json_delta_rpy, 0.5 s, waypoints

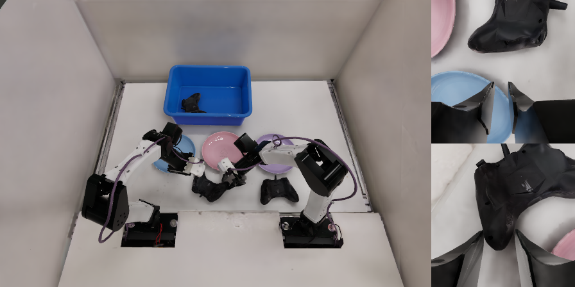R 155 16 38, -47 73 -49, 85 53 -2, 38. L 193 179 83, -7 -49 -87, -94 32 -10, 20. Camera -175 39 967, 49 2 -87, 3 -100 -1

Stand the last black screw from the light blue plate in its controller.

{"right": {"grip": 0.38}, "left": {"position": {"x": 85.1, "y": 80.7, "z": -28.0}, "rotation": {"roll": 27.8, "pitch": -4.2, "yaw": -20.0}, "grip": 0.24}}
